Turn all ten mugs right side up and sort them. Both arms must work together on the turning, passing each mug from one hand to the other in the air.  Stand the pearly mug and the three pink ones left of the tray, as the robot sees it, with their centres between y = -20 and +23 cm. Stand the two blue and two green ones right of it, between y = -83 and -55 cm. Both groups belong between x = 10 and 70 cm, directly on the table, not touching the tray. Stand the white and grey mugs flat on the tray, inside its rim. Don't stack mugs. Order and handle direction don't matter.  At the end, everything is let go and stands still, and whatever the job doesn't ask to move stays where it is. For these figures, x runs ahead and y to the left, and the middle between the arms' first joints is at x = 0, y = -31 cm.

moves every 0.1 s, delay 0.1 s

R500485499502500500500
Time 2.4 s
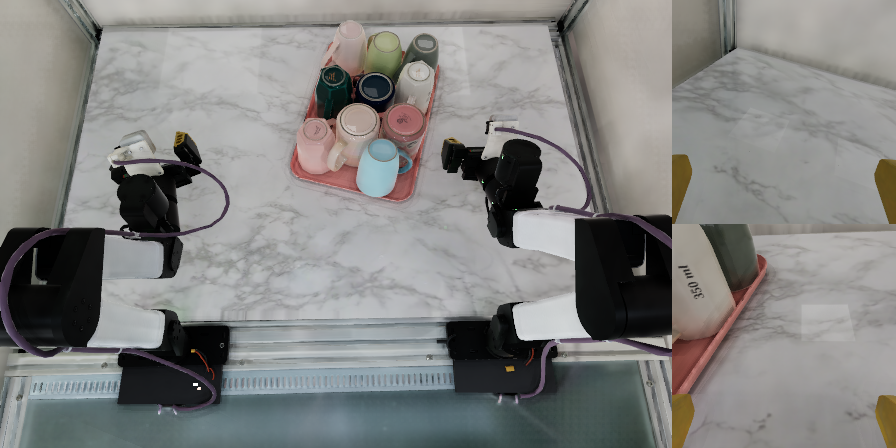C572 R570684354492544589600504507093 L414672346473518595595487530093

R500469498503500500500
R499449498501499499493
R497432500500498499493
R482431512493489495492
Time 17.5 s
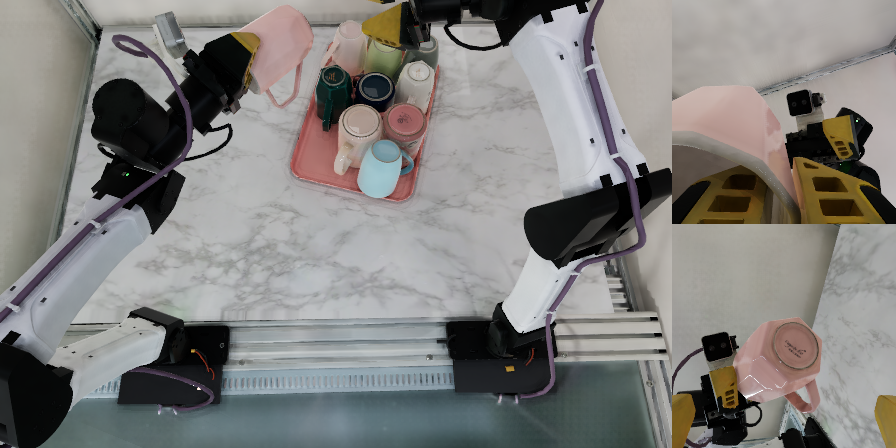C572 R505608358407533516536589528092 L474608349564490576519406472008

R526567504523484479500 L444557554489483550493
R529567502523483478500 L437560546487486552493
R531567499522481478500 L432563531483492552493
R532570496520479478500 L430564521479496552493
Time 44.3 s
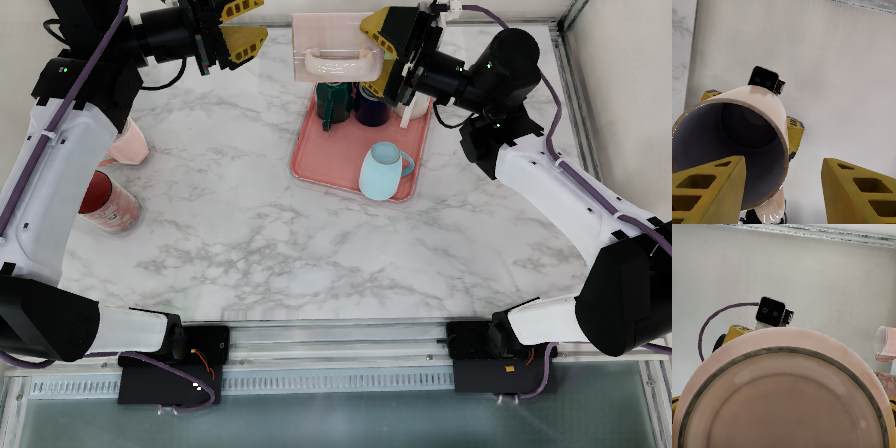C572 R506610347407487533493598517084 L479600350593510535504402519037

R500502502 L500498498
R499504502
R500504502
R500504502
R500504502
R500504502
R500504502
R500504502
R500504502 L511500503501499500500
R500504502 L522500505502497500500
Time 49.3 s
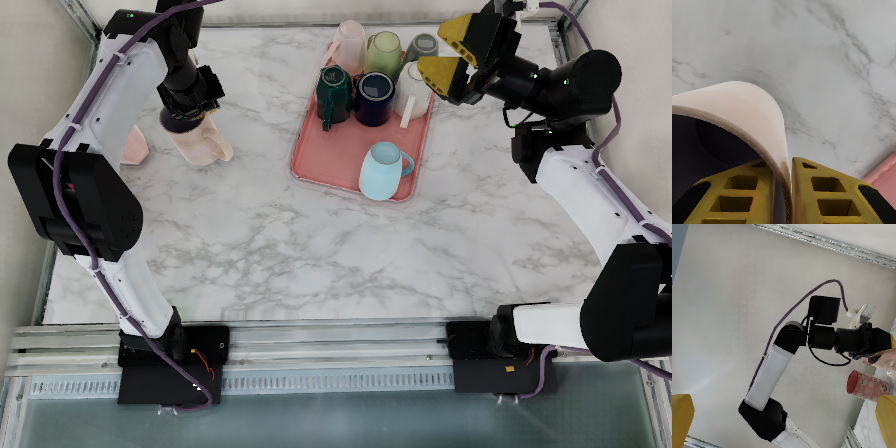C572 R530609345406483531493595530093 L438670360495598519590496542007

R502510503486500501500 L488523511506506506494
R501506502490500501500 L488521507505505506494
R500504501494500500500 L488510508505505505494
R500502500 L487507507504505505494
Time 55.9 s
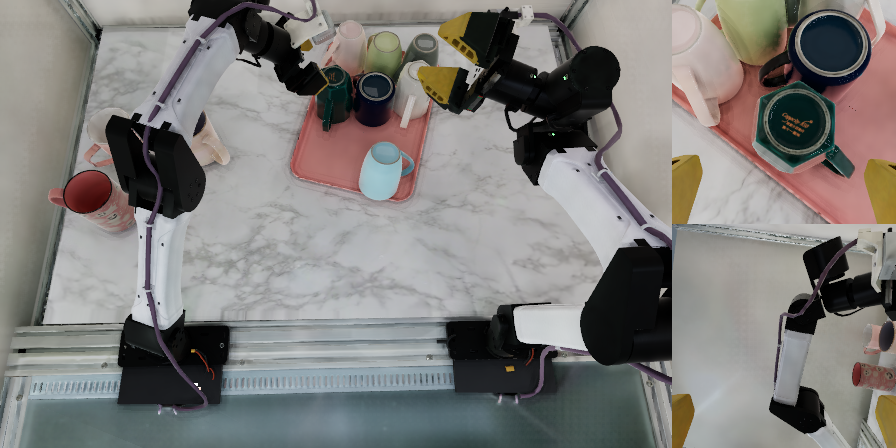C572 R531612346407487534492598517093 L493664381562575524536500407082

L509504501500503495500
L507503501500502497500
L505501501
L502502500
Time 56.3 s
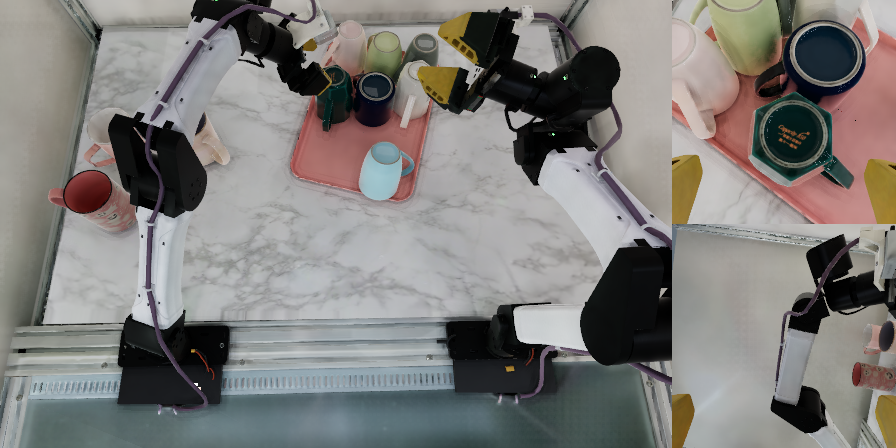C572 R531612346407487534492598517093 L495665382565572522533499406082

hold
L499498501
L499497501
L499497501
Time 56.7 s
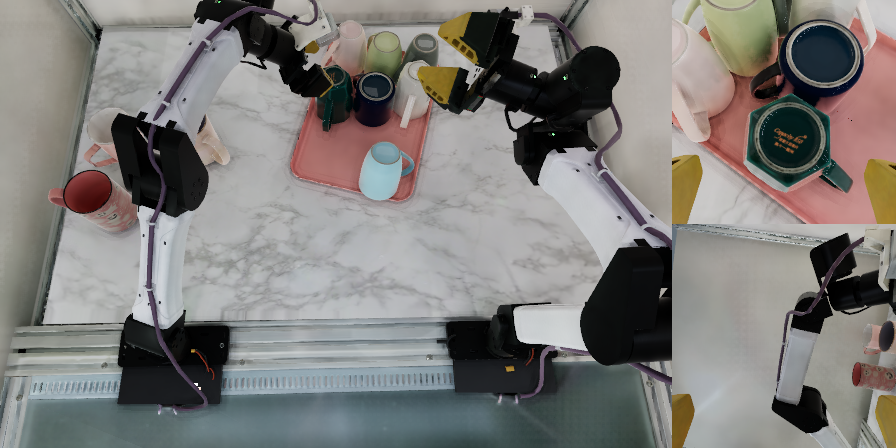C572 R531612346407487534492598517093 L495666381566572521532498405082

L499497501
L499497501
L499497501
L499498501
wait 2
L499501499
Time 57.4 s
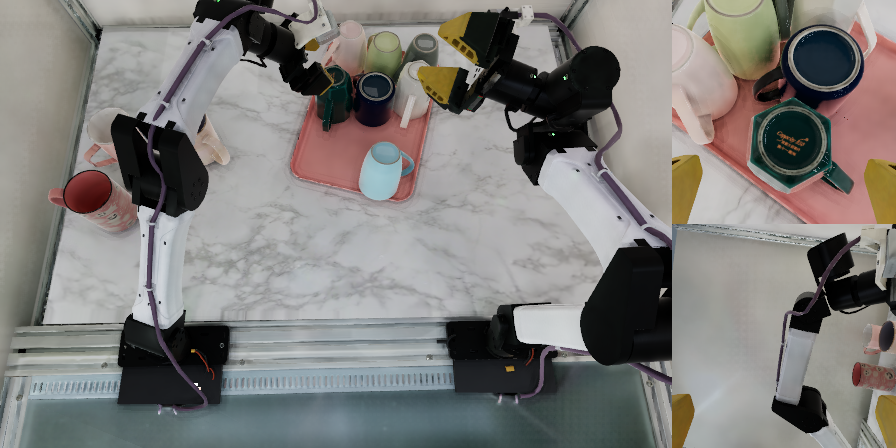C572 R531612346407487534492598517093 L495665382566572522532499405082

L499501499
L504507503502499500500
L510513507504499499500
L515527505502499499500
L518536503
L517536502500499500500
L513534504499498501500
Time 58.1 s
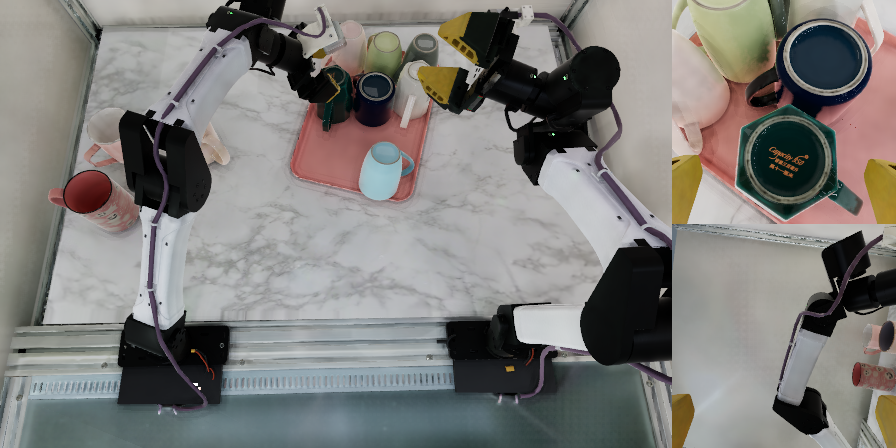C572 R531612346407487534492598517093 L500672382567571522531500405082

L508525505
L502519504499497502500
L500513502499497502500
L499510502
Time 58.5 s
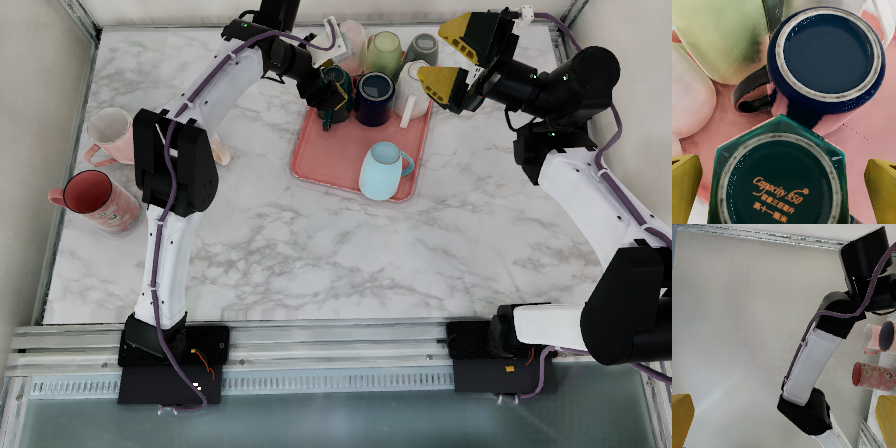C572 R531612346407487534492598517093 L502677382567571521531499405082

L499510501
L499510501
L499510501
L499510501
L499508500
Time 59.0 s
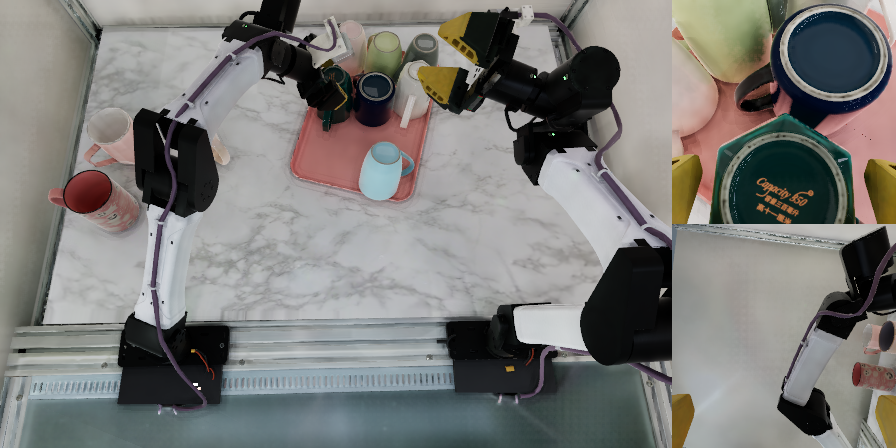C572 R531612346407487534492598517093 L502678383566572522532499405082

L500505500
L500502500
hold
hold
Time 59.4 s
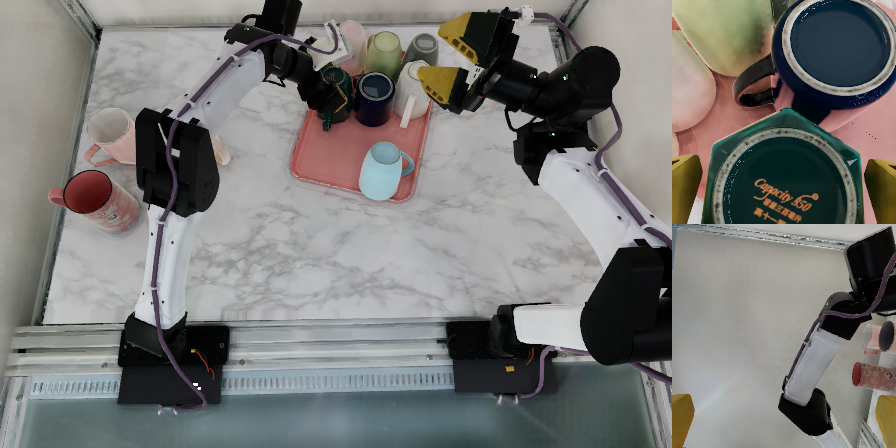C572 R531612346407487534492598517093 L502680383565572522533499406082

hold
R500500500500500500486 L500499499500501500460
R500500500500500500486 L500500500500501499460
R500500499500500500479 L500500500500501500460
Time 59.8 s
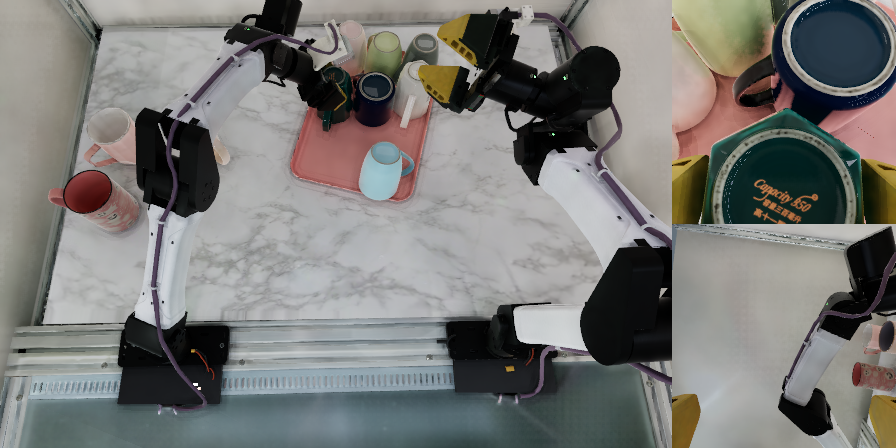C572 R531612346407487534492598517083 L502680383565572522533499406072

R499501498500500500486 L500500500500501500460
R498502496500500500478 L500499500500501500460
R497504494499500499485
R495508492499500499478 L499482497502501499490
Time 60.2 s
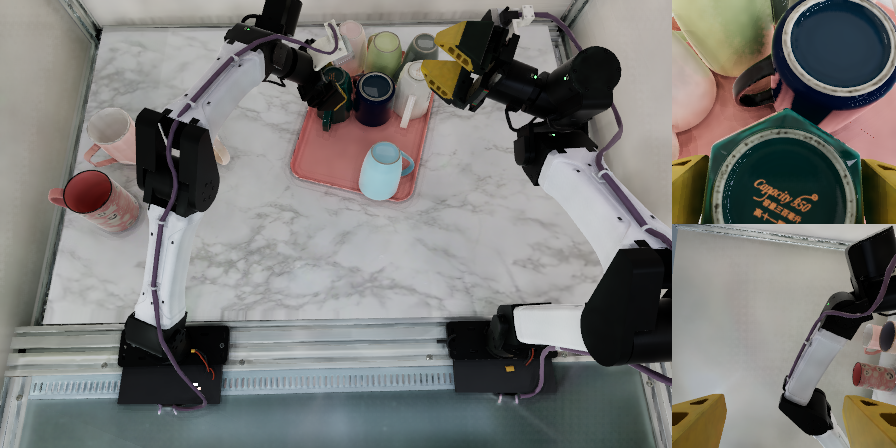C572 R531611345407487533492598517056 L502680383565572522533499406072

R493514492497500498486 L497465493504501498490
R490522492495500497492 L492429480505500494490
R487529492492500497500 L487394466506499491490
R484532492491500497500 L484367453501496481490
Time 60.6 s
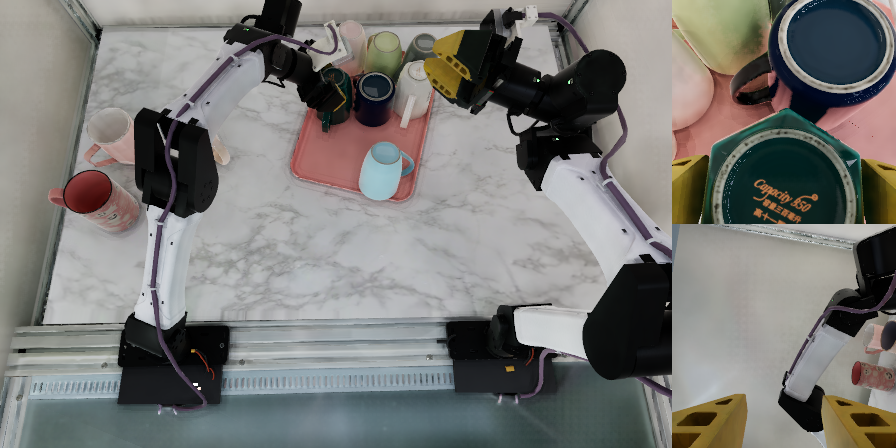C572 R530610342406487532494598520038 L501679380565573520533497406072

R485533493491501497500 L486344450500493470490
R485533493492501497500 L489355453494489459490
R485534493492501497500 L491380457487487454490
R486533494492501497500 L494404463483487452490
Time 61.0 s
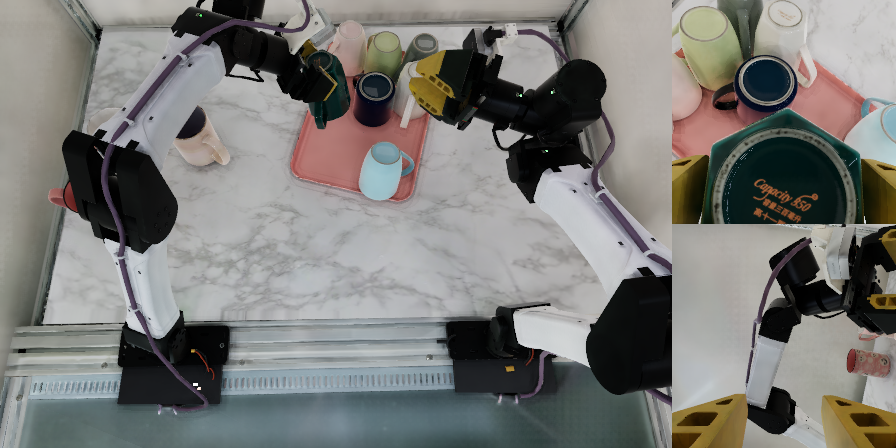C572 R525615338405490530495599516038 L496649367576561523541483410072

R487532494492502497500 L497413467482487451490
R488529495493502497500 L496410467483486450490
R489528495494502497500 L494399465486486449490
R490525497494502497500 L492391465488485448490
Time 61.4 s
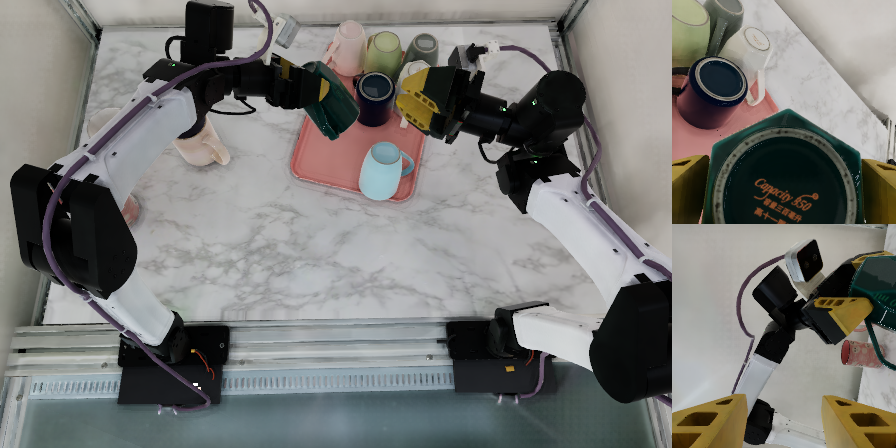C572 R521620336405493529497599513038 L494644357588539527546440435072

R492525498494502497500 L489389464489484448490
R493522498494502497500 L487395464488483448490
R494521498495501498500 L484403465486481450490
R495519499495501498500 L488418471488482457490
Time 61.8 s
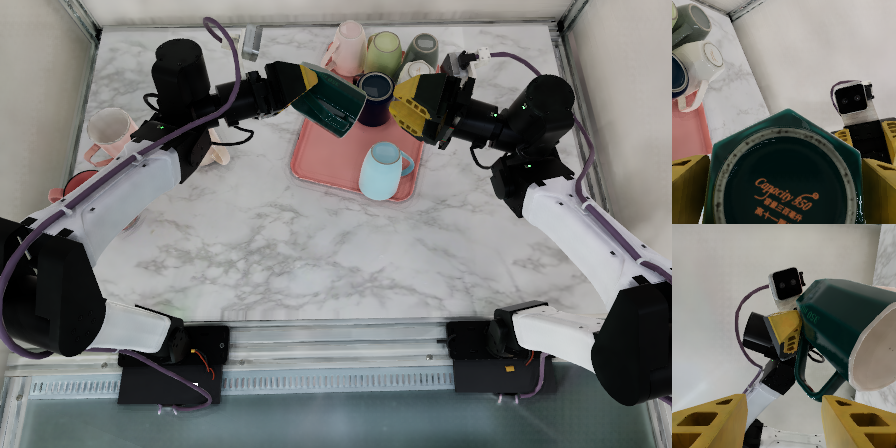C572 R519623335404495529498599511038 L491632348591513540528410465072

R496518499496501498500 L491431476490484463490
R497517500496501498500 L492443485496488473490
R497517500496501498500 L492454492502491481490
R497517500496501498500 L490453495508493485490
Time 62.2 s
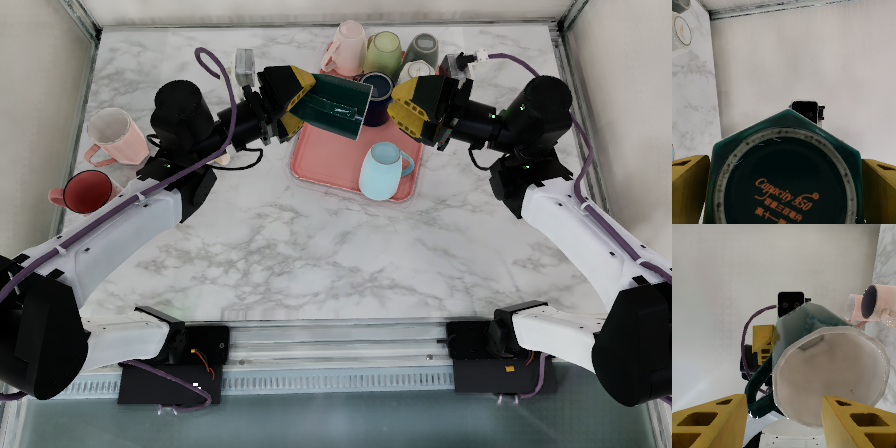C572 R519623334404495529498599511038 L492629342587503549509401491072

R497517500495501498500 L490450494513495488490
R498515500495501499500 L491448493515496489490
R499510501497501499500 L492447492516496490490
R499506501 L492447492517496490490
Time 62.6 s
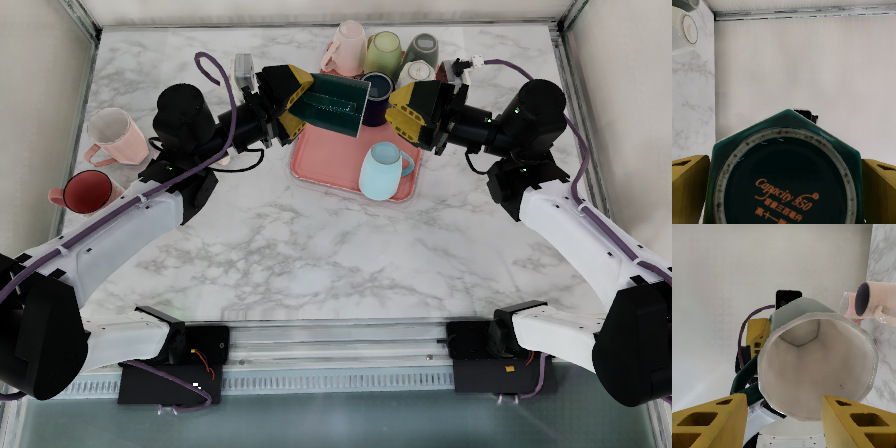C572 R518626334405497530500600508038 L492630343586504551506400497072

R499502501 L492447492517497490490
L492449491517497491490
L493454491516498492490
L495465493513499494490
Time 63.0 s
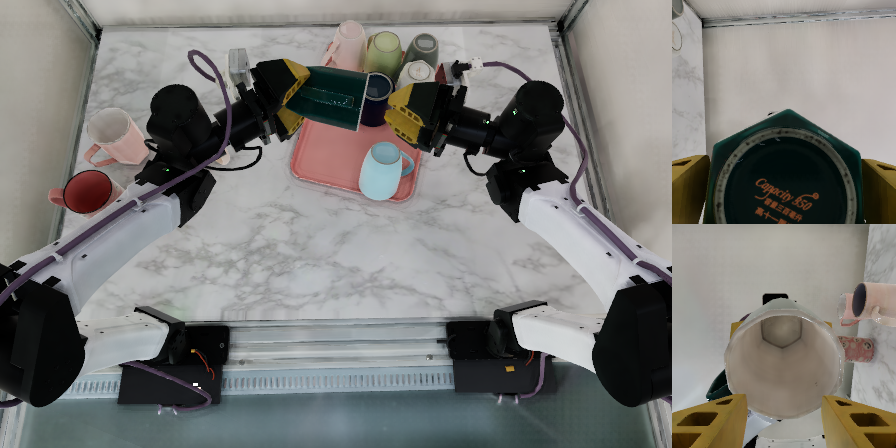C572 R518627334405498530500600508038 L491624342584497554502400491072

L498480497508500496490
L500493500504500498490
hold
L500502502
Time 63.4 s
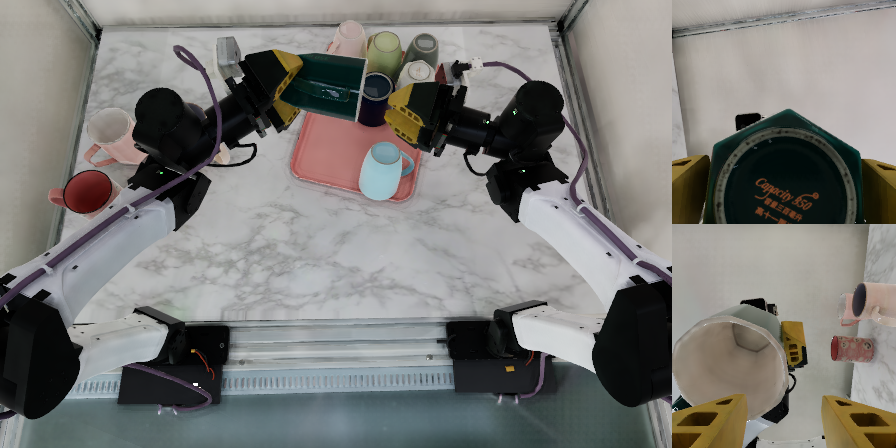C572 R518627334405498530500600508038 L490616341584488553498402482072

L501504502
L501505502
L501506502
L501505502
L501505502
L501505502
L501505502
L501505502
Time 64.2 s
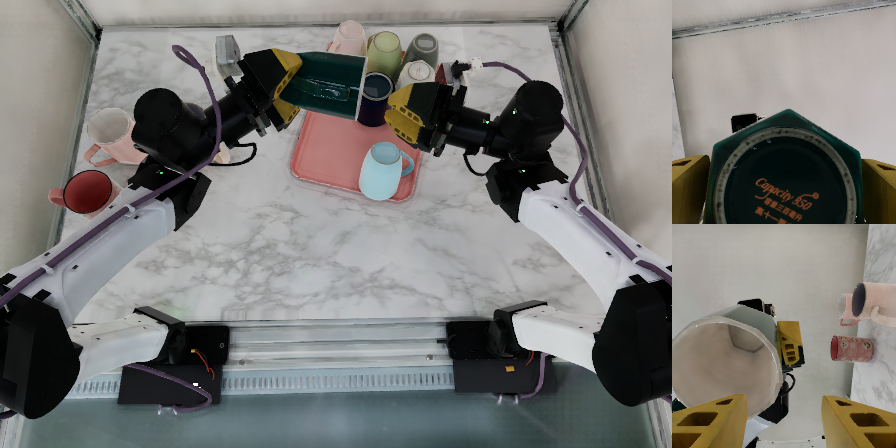C572 R518627334405498530500600508038 L490615341584487553497402481072

L500504501
L500503501
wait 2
R489497505501502500500
R478495510501504500500
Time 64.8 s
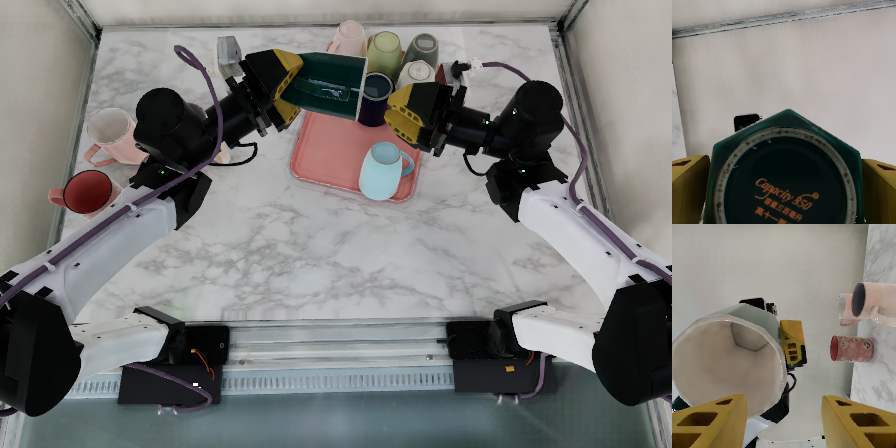C572 R518627334405498530500600507038 L490616341584488553497402481072

R465494512502503500500
R460488515503504500500
R468485514504503500500
R476486511504503501500
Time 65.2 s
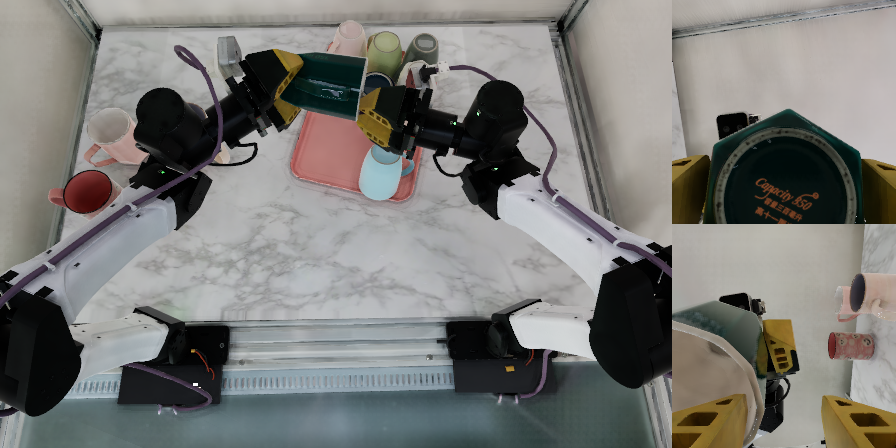C572 R506630335404500528502600505038 L490616341584488553497402481072

R490488510503503501500
R496488509503503501500
R499486507503502501500
R499485506504502501500 L500498499
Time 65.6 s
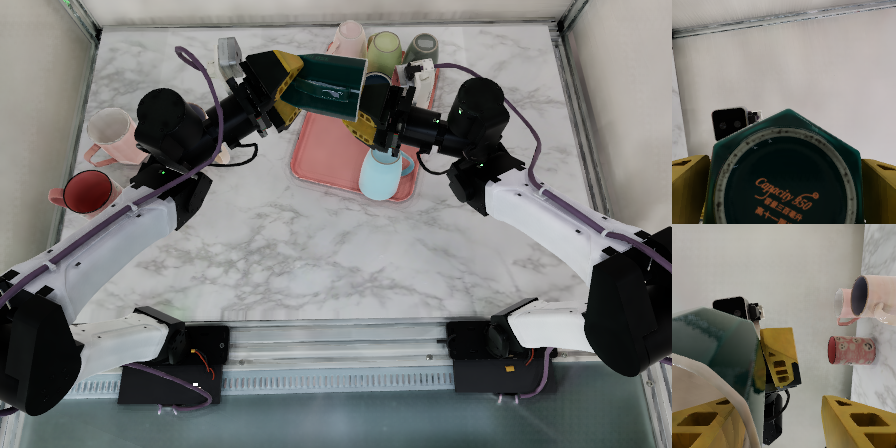C572 R502631336404501529503600505038 L490617341584488553498402482072

R499485505504501501462 L500498499
R499485505504501501462
R500491504502501501484 L500495499
R500494503502501500492 L501494498
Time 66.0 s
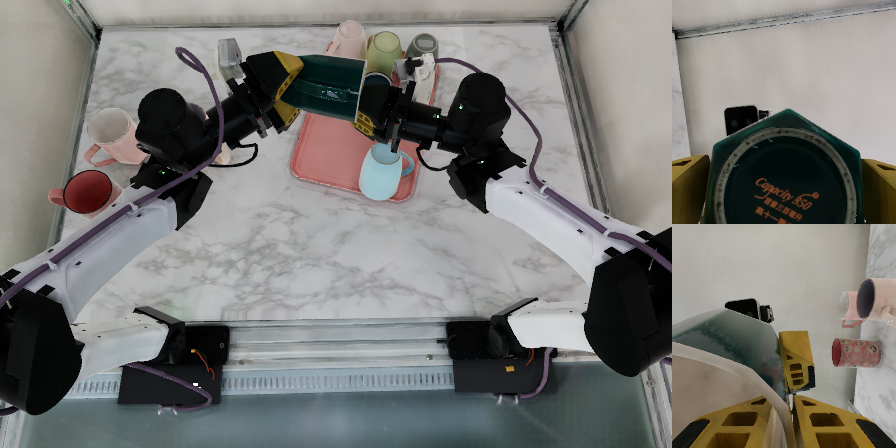C572 R501628337404500529502600506008 L490618341584489554499402483072

R500495502503501500492 L501495498
R500495502503501500492 L501495498
R501496502 L501496498500500500521
R501496502 L501496498500500500521
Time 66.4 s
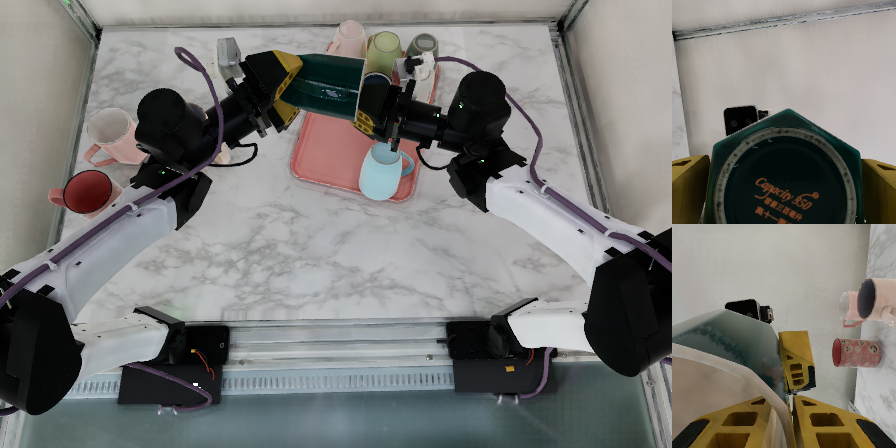C572 R501628337404500529502600506008 L490618342583489554498402482073

R501497502 L501497498500500500520
R501491499502500502493
R501491499501500503493
R500491499501500503493
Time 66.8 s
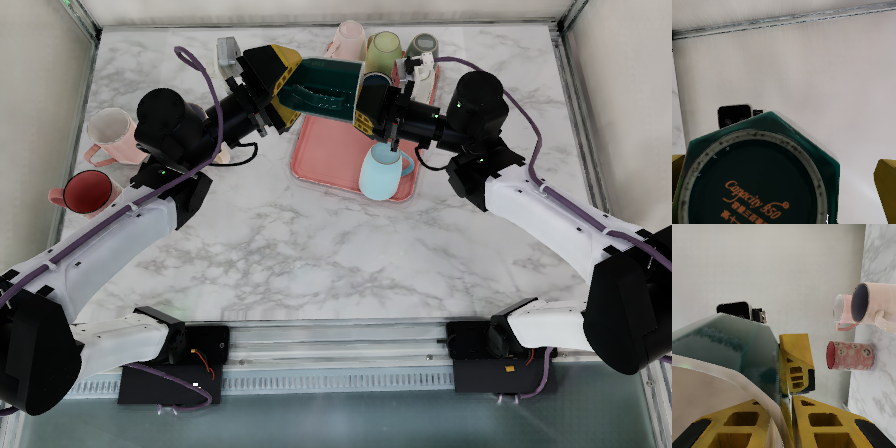C572 R501629337405501530504600507007 L490617341583488554497402482092

R507485493502499503493 L498499497501501501500
R513479486504497504493 L496499495501502502500
R527485485500500501493 L490508500501502507500
R540492483496502499493 L484518505502501512500
R554510485485509492493 L488534517502499521500
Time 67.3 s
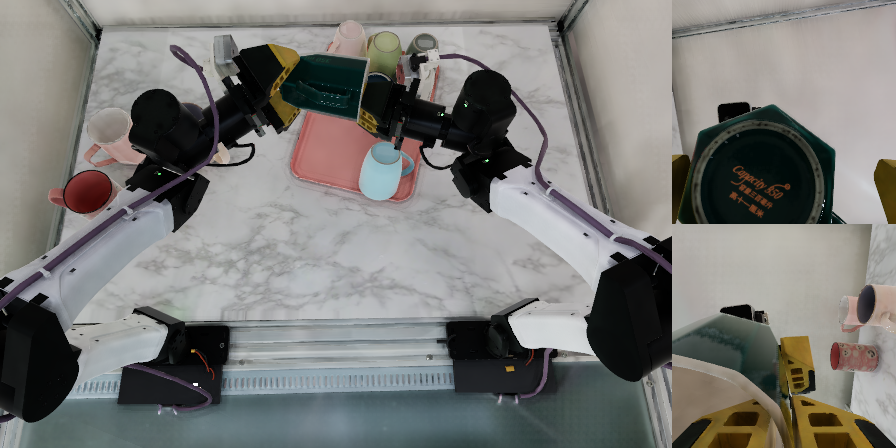C572 R505626337405500532503600509007 L489614340584486553497402479092

R559529484475512486493 L496548526502497528500
R564548487465515481493 L511559530502497535500
R570561492459518478493 L520571534502497540500
R576556495459521477493 L524582536500496543500
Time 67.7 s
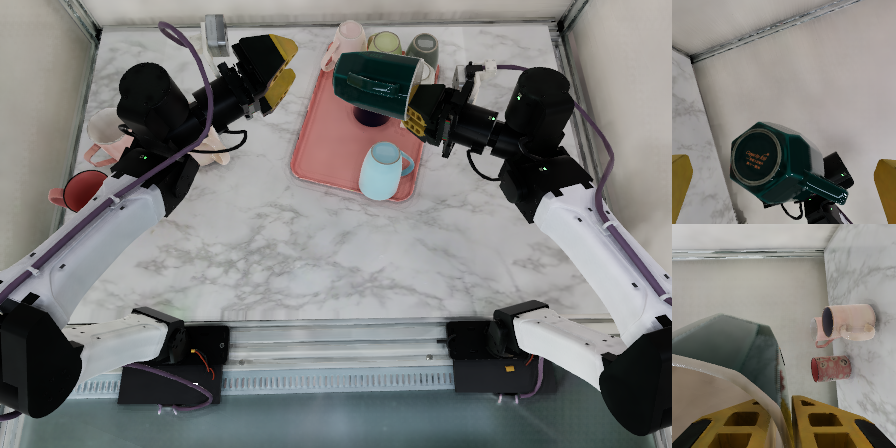C572 R525630338414519547515598488007 L488614345584496554517407467092

R579545492463522477493 L525587536500495544500
R578538488465521478493 L521586536502494545500
R577538487465520479493 L519584536503493546500
R577540486463521480493 L517583535503493546500
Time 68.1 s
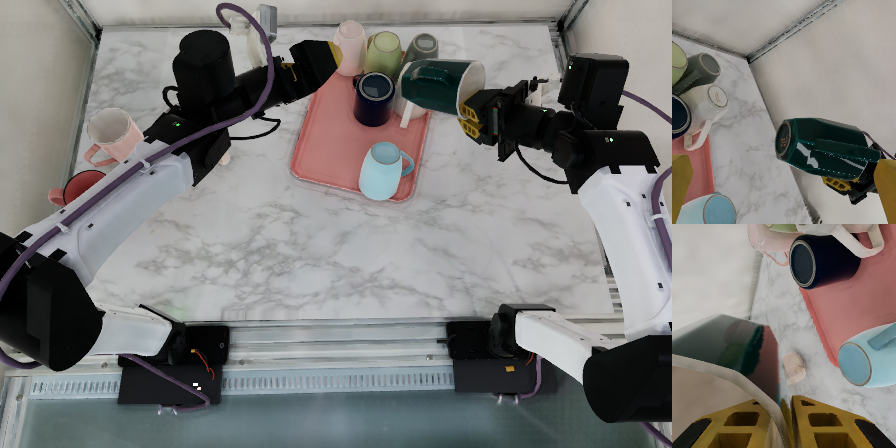C572 R552641342440555558528583451007 L499626354580520557547421461092

R577540485463522481493 L516583534503493546500
R576537484463523482493 L514584534503494547500
R576535484464523482493 L512584533503494548500
R576533484464524483493 L512584531502494547500
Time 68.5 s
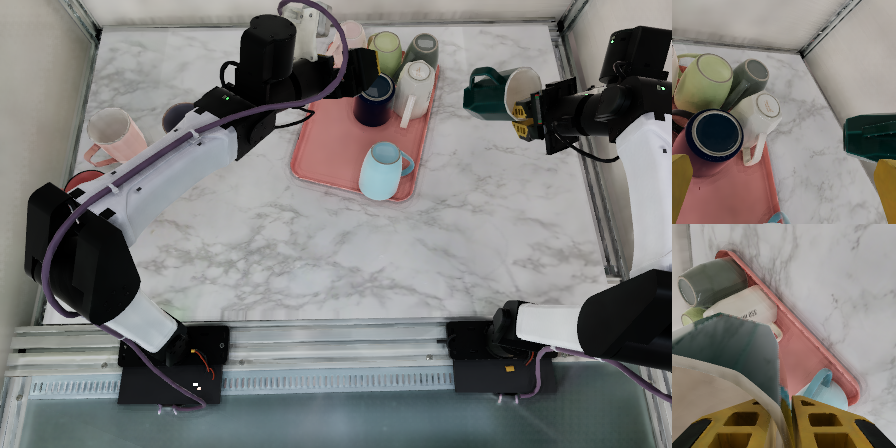C572 R579650345471583548526555421007 L510638364567539564573447456092

R576532482464525483493 L510583529502494547500
R572532481464526484493 L509585526501495543500
R568532479465527486493 L507586523499496540500
R552533480470523490493 L501586518496497533500
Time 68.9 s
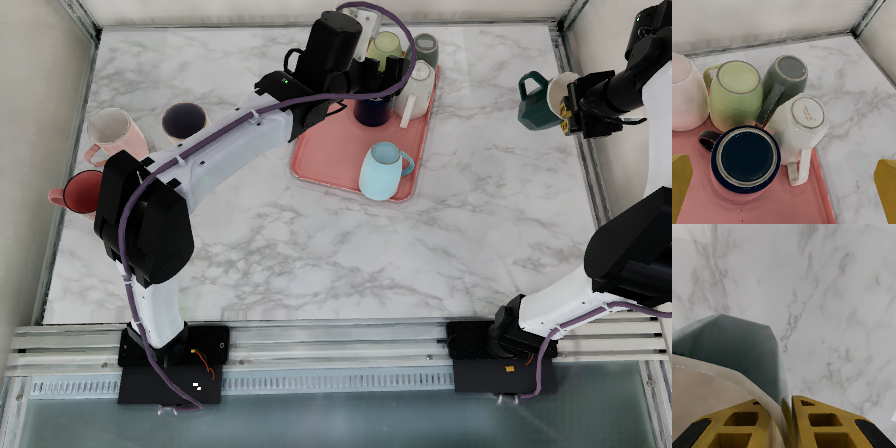C572 R604659348500596527513526404007 L520649373550551570587478455092

R539534480474519494493 L497582514495497528500
R520535480482513498493 L490572507493498521500
R507535482487509501493 L488561503493498517500
R498534479490506503493 L488551500493499514500
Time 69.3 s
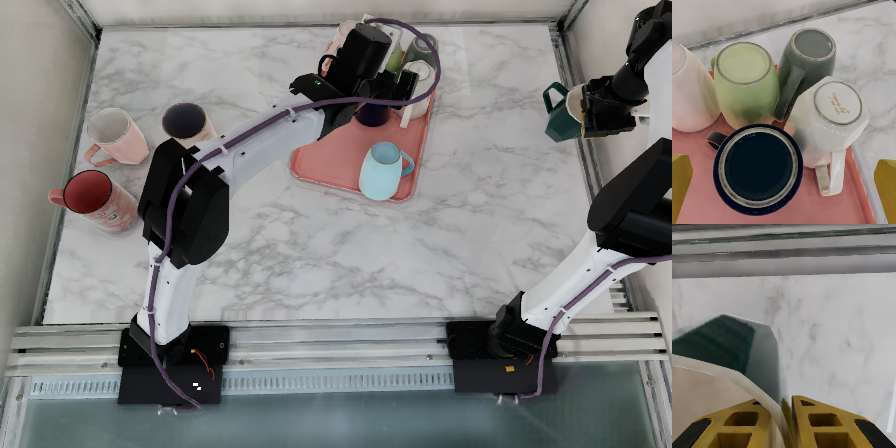C572 R618668350513599510500510400007 L524661377540558571590493456092

R495536477490505504493 L488546500493499512500
R494532476490505505493 L489546499493499512500
R494524477490505505493 L489547499492499511500
R495517479491504504493 L489547499492499511500
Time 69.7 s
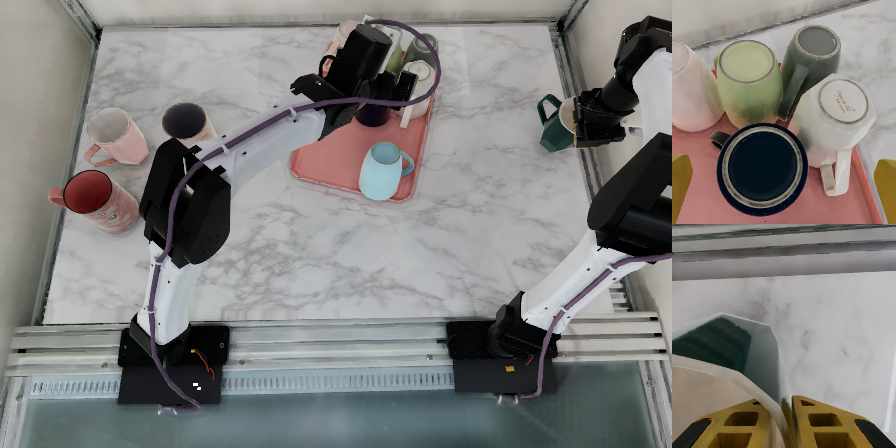C572 R618675349513599507499507400007 L524661378539558572590494456092

R495515479491504504493 L489547499492499511500
R494515478491504504493 L489544498493499510500
R494515477490504505493 L491532498494499508500
R494515477490504505493 L493516499497499504500
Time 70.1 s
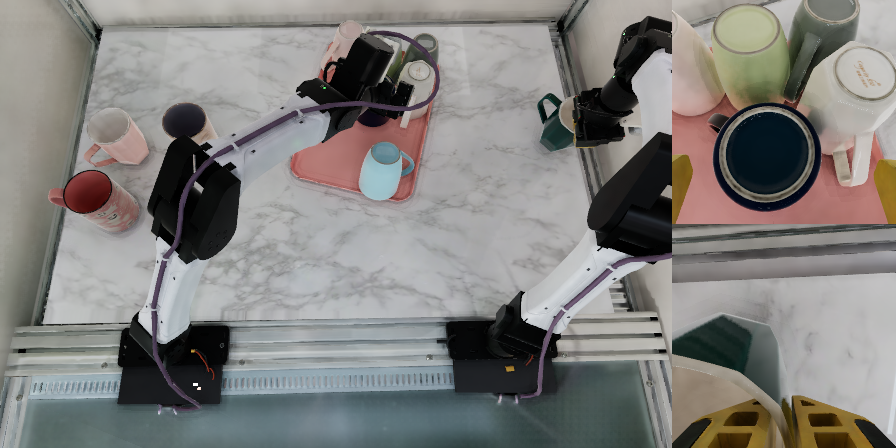C572 R618675350513599508499508400007 L523671377534564569590498456092

R494514477490504505493 L496505499
R494513478491504504493 L498501500
R495509482492503504493
R495505487494502503493
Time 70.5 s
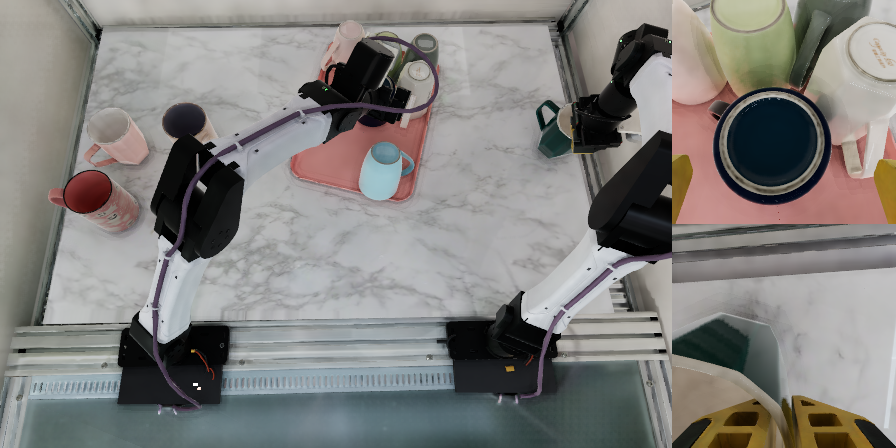C572 R618678347512599504496504400007 L522673377532566568590500457092

R497501492497501502493
R497500493497500501493
R497501494497500501493
R497501494497500501493 L501497501
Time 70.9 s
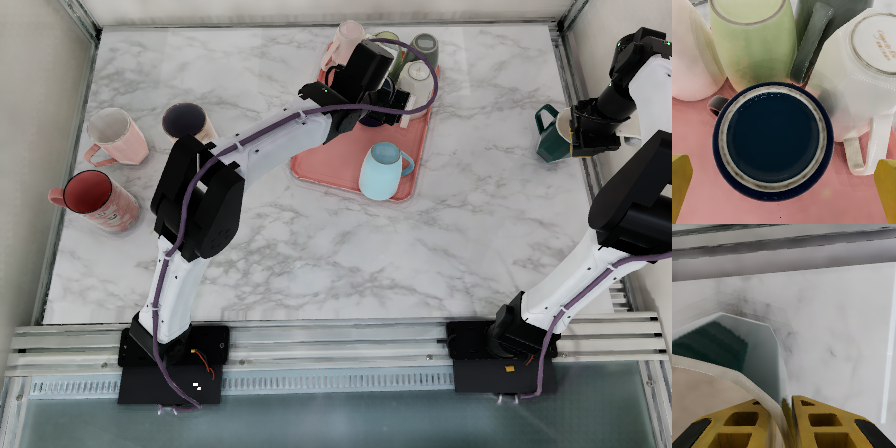C572 R617679346511599502495503400007 L521674376532567567590500457092

R497501494497500501493 L501496501
R497500494497499501493 L501496501
R497500494497499501493 L501496501
R497500494497499501493 L501496501
R498501496 L501496501
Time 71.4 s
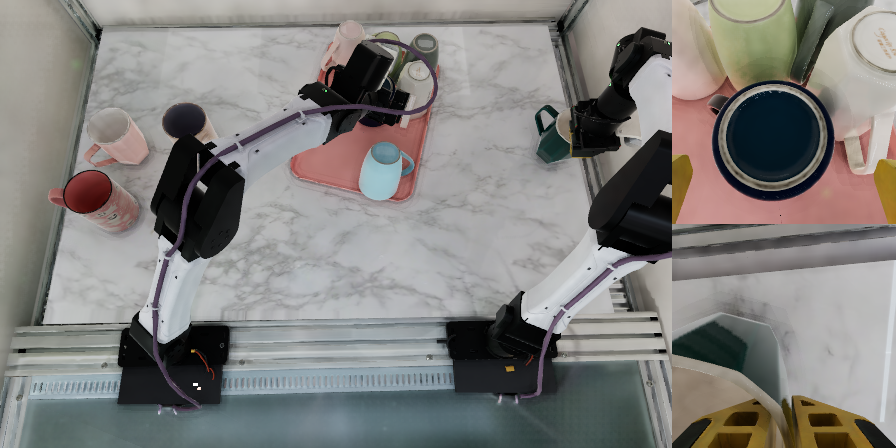C572 R617679345511599501494501400007 L521674376532567567590500457092

R499501498 L501496501
L501496501
L501497501
L501496501
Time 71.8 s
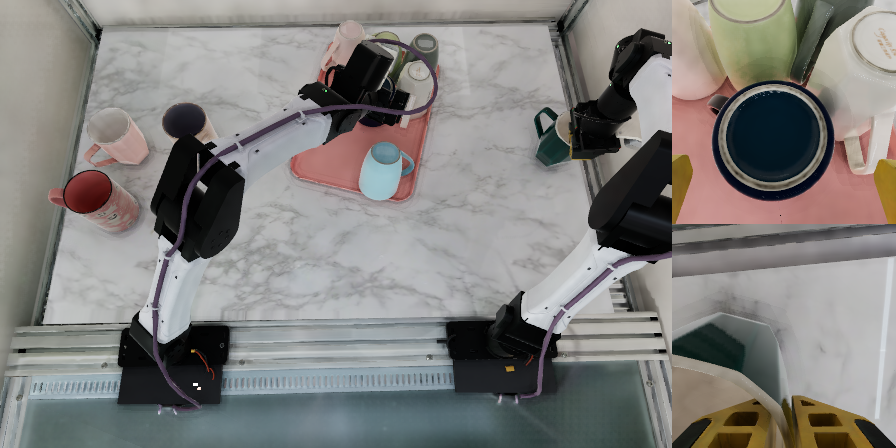C572 R617679344510599499494500400007 L521674376532567567590500457092

L500496502
L499495503
L497495505
L496494507
L496495507
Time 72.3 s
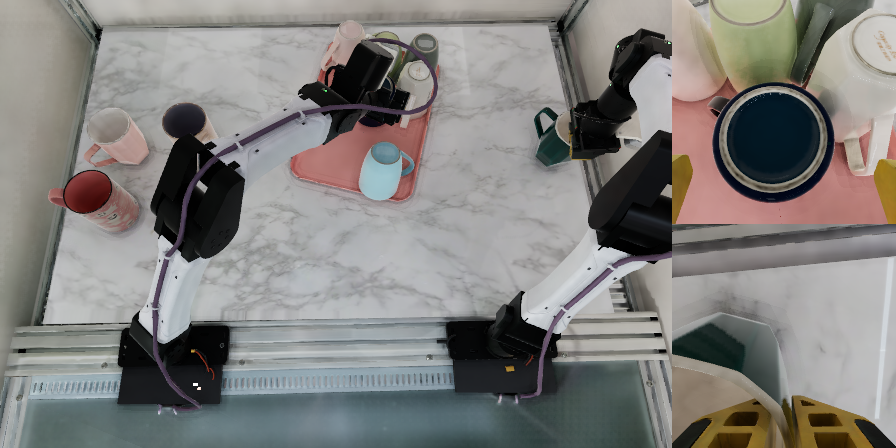C572 R617679344510599499494500400007 L521674377532567567590500457092

L498496506
L501496504
L503496502
L503496502
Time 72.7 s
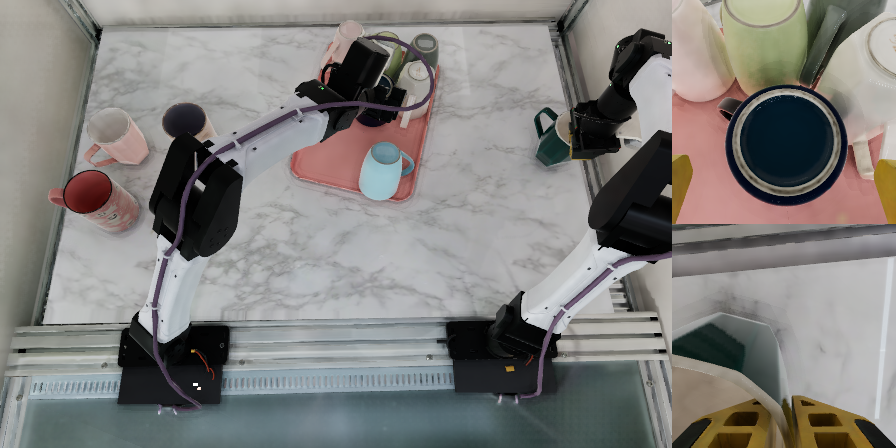C572 R617679344510599499495500400007 L520674378531567568591500458092

L503496502
L503496502
L503496502
L502498502
hold
L499505499
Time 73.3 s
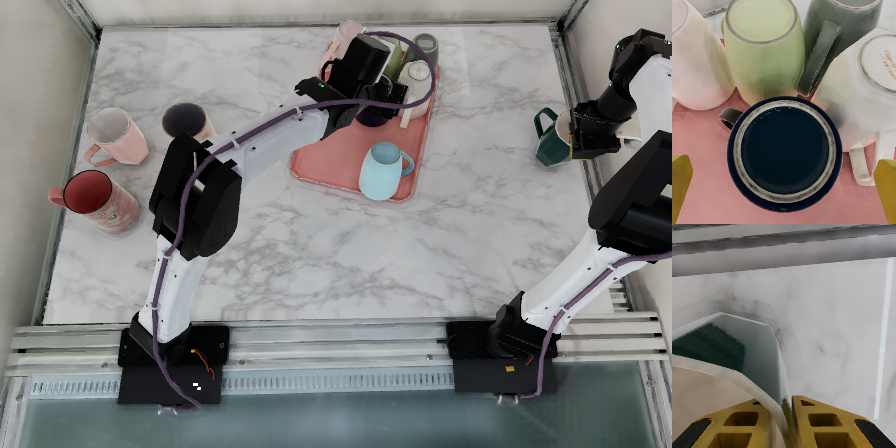C572 R617679344510599499495500400007 L520672379532565569591500458092

L500506499
L500506499
L500506498
L500505499
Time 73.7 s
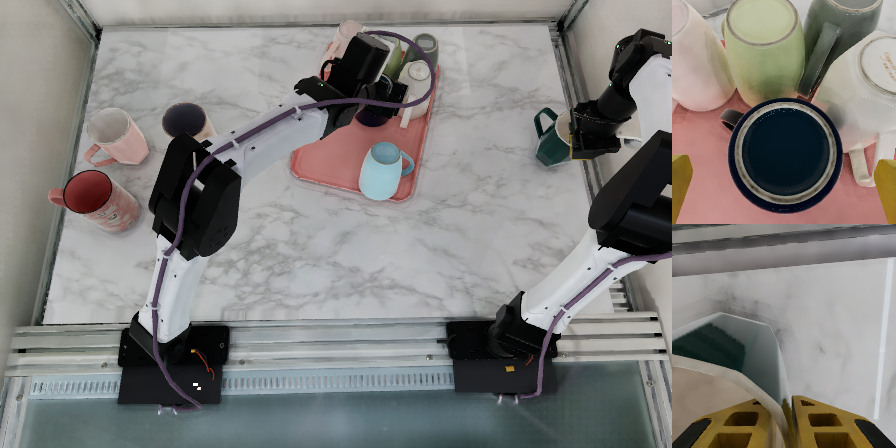C572 R617679344510599499495500400007 L520672379532565569590500457092

R500501501501500500531 L503510503
R500500501501500500531 L506515507501500500500
R501500502501500500523 L507523511
R502496506 L508528513
R502495506 L508524515501500499500
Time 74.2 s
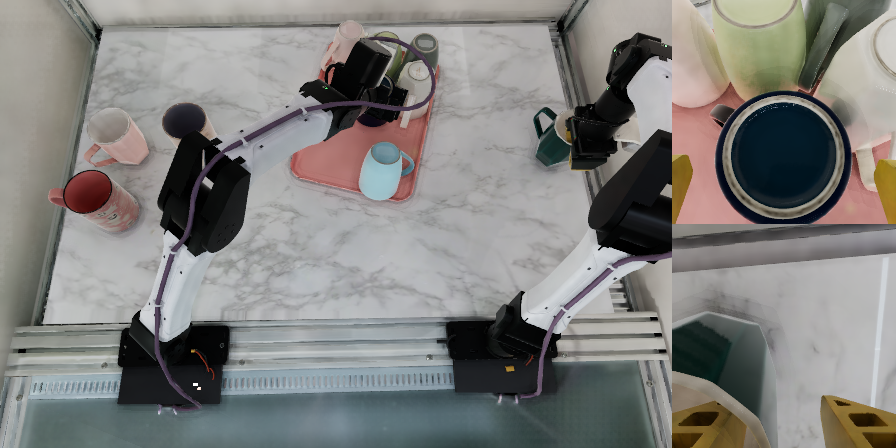C572 R616680343509600497495498400037 L521679380531567567590501457092

R502495506 L507518515
R502495506 L506507512503500498500
R502495506 L505499509503500497500
R502496505 L505494506503500497500
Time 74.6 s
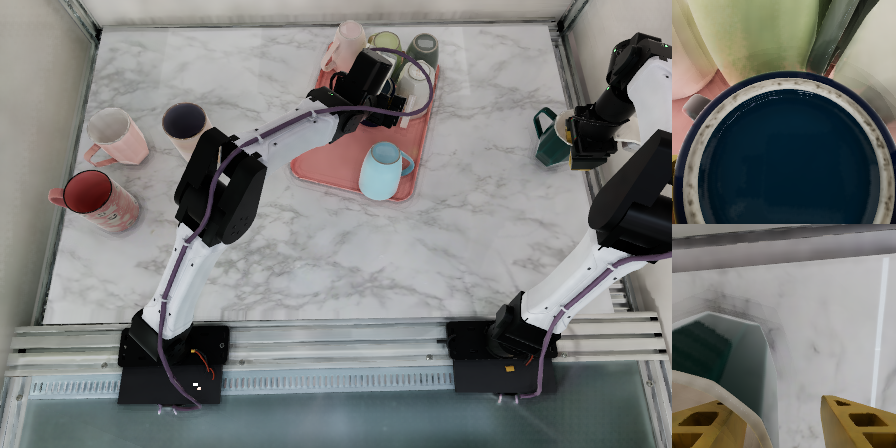C572 R616680343510600498495498400037 L522688383530569566590502457092

R502497504 L505492505503500497500
R501499503 L504493505503500498500
R501499503 L503493505503500498500
L503494504503500498500
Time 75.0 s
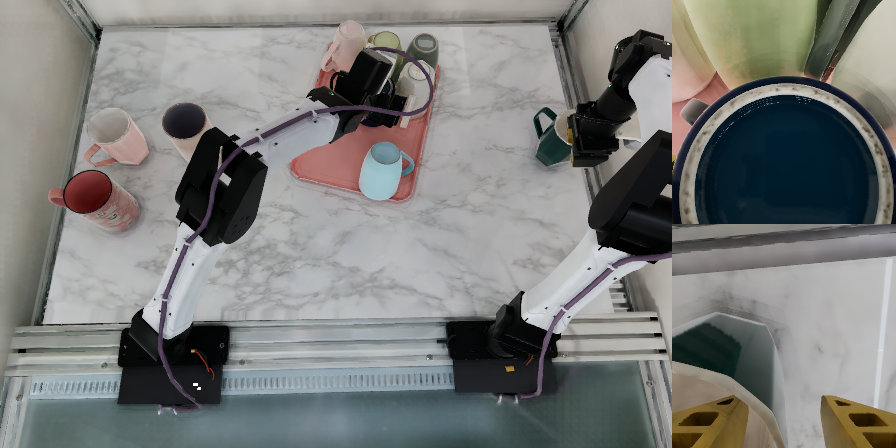C572 R617679344510599499495499400037 L522687383531568566590501457092

L503495504503500498500
L502496503
L501498502
hold
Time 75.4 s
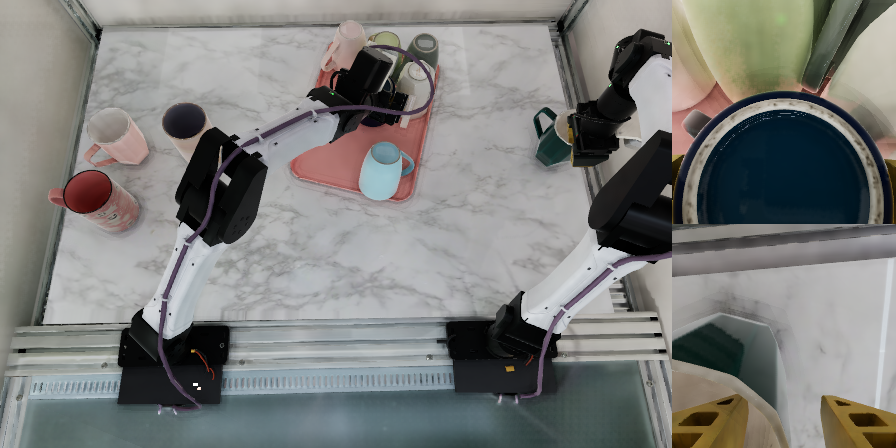C572 R617679344510599499495500400037 L523686384532566568590501457092

hold
L499502499
L499503499
L498503499
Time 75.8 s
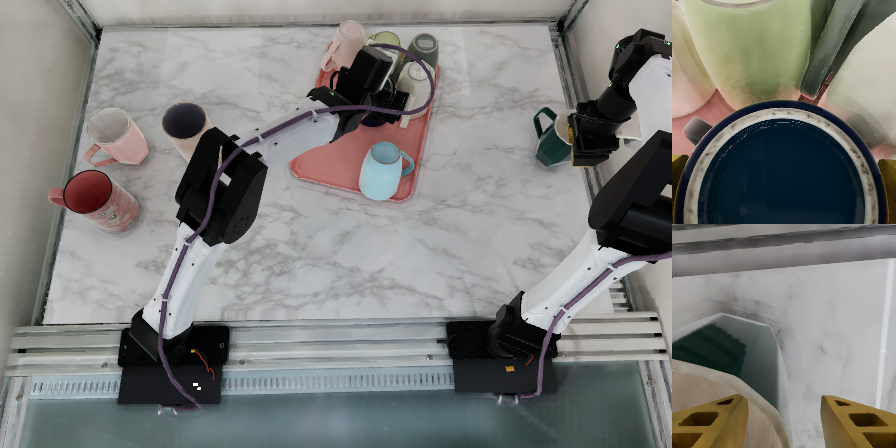C572 R617679344510599499495500400037 L524685385532565569590500457092

L499503499
L499503499
L499503498
L499503499
R499493498 L499503499499499501460
R498485496499500501500 L499503499499499501460
R495462495502500501500 L499503498499500501460
R490443492504499502500 L499503498499500500460
